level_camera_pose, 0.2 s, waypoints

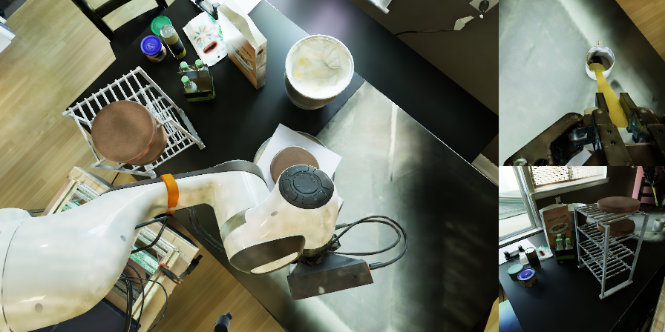R 120 600 -158, 18 85 -49, -96 5 -26, 20. Camera 968, -4 99 11, 100 4 0
R530650210518585451404505474020

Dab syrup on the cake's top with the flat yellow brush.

R531650203515587452404501473000
